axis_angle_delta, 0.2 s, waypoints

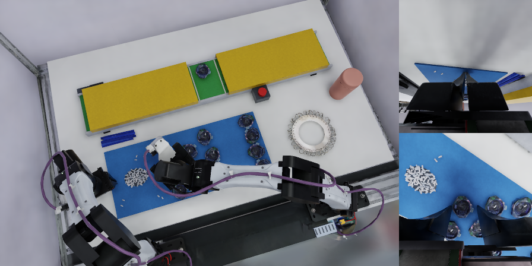R 255 182 22, 55 32 -77, 51 -86 0, 67. L 259 388 17, 1 -1 -100, 97 24 0, 2. Camera 44 151 1052, 28 -8 -96, -27 -96 0

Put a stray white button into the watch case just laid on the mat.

right position: -0.1 0.1 2.2; rotation: -0.90 0.44 -0.05 0.8; gripper: 6.9
left position: -0.5 -0.1 0.1; rotation: 0.12 0.99 -0.10 1.3; gripper: 0.0
